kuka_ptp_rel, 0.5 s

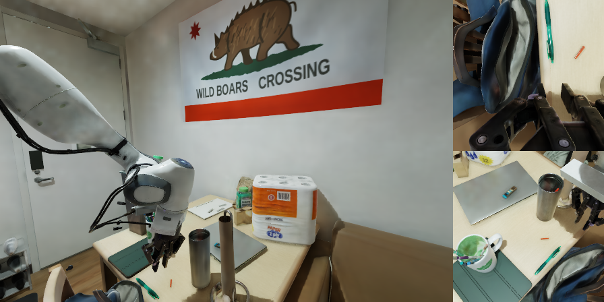R joints -34 12 17 -129 10 129 66, 473 -107 155, -13 25 -96, 99 -2 -14, 28. Camera 224 -624 575, 74 66 -11, 67 -75 -2

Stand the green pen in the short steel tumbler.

PTP_REL {A1 -3.14, A2 9.41, A3 0.17, A4 5.56, A5 4.00, A6 -3.50, A7 -7.65}
